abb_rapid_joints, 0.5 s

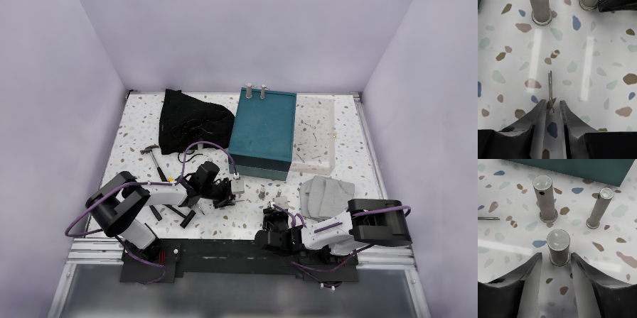R joints 89 76 13 6 66 56, 148 -111 33, 92 20 -34, 20 -98 -2, 34. L joints -44 89 30 13 30 26, 189 24 21, 9 -78 -62, -99 -13 2, 14. Camera -184 -15 979, 50 2 -87, 2 -100 -1
T_ROB_R: MoveAbsJ [88.7,76.3,13.1,6.2,66.0,56.0], vmax, fine, tool0;
T_ROB_R: g_MoveTo 33.7;
T_ROB_L: MoveAbsJ [-44.0,88.8,30.1,12.9,29.6,26.3], vmax, fine, tool0;
T_ROB_L: g_MoveTo 13.7;

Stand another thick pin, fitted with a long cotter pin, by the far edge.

T_ROB_R: MoveAbsJ [86.2,79.3,10.4,17.9,64.4,48.4], vmax, fine, tool0;
T_ROB_R: g_MoveTo 34.4;
T_ROB_L: MoveAbsJ [-44.5,90.0,27.7,18.1,27.6,24.4], vmax, fine, tool0;
T_ROB_L: g_MoveTo 13.1;
